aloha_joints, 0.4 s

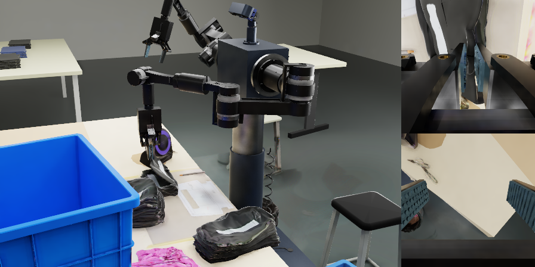R joints 53 0 -108 102 124 -20, 298 -489 426, 29 -2 -96, 64 -74 21, 84. L joints -1 111 -29 89 -91 45, 443 -4 123, 0 1 -100, 100 -8 0, 9. Camera 851 1742 872, -32 -88 -34, -94 34 0
[-0.019, 1.943, -0.502, 1.561, -1.585, 0.780, 0.10, 0.921, 0.007, -1.891, 1.775, 2.166, -0.354, 0.99]

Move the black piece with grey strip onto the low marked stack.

[0.019, 1.943, -0.479, 1.592, -1.557, 0.806, 0.00, 0.921, 0.007, -1.891, 1.775, 2.166, -0.354, 0.99]
